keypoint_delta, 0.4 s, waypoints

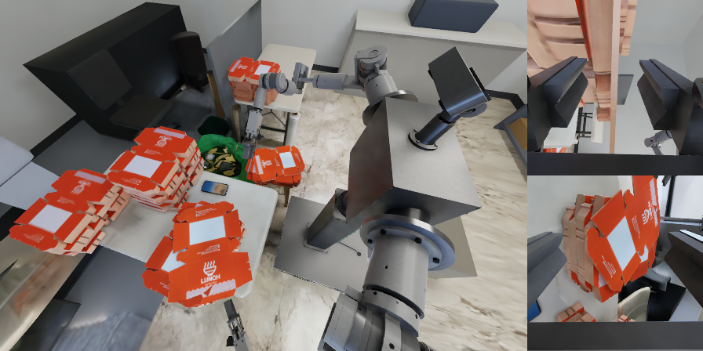R -78 655 501, -22 62 -75, -17 -78 -60, 72. L -143 872 -60, -47 1 88, -1 -100 0, 40. Camera 1051, 0 85 53, 100 0 0

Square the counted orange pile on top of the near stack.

R500500500501503503499496497 L496500515497512498497488498
